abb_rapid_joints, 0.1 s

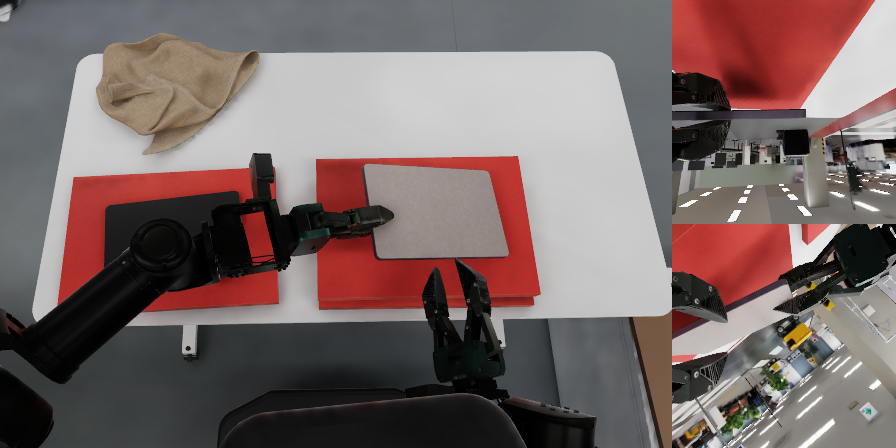R joints 3 -65 69 -142 -1 36 -69, 315 -173 179, 99 7 -11, 13 -66 74, 37. L joints -31 39 -53 -98 127 32 10, 403 -87 161, 22 -92 -31, 4 -31 95, 10. Camera 147 15 884, 33 -3 -95, -3 -100 2
T_ROB_R: MoveAbsJ [2.7,-64.5,68.6,-142.3,-1.3,35.6,-68.6], vmax, fine, tool0;
T_ROB_R: g_MoveTo 37.2;
T_ROB_L: MoveAbsJ [-30.8,38.6,-52.6,-97.7,127.3,31.8,10.4], vmax, fine, tool0;
T_ROB_L: g_MoveTo 9.9;

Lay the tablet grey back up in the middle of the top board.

T_ROB_R: MoveAbsJ [7.4,-68.4,67.7,-137.8,-7.2,13.7,-71.3], vmax, fine, tool0;
T_ROB_R: g_MoveTo 38.1;
T_ROB_L: MoveAbsJ [-36.4,35.2,-55.7,-84.5,123.3,41.7,0.2], vmax, fine, tool0;
T_ROB_L: g_MoveTo 0.0;
